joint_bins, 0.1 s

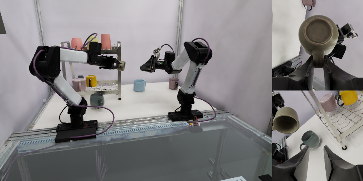R joints 8 71 30 49 -53 38, 296 -115 252, 48 87 9, 77 -37 -52, 27. L joints -36 54 43 -6 10 -87, 239 53 284, 67 -69 -28, 19 -21 96, 15. Camera -824 188 469, 92 -22 -31, -23 -97 0

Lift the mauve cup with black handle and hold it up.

121 129 138 101 126 111 78 129 129 129 125 127 138 0
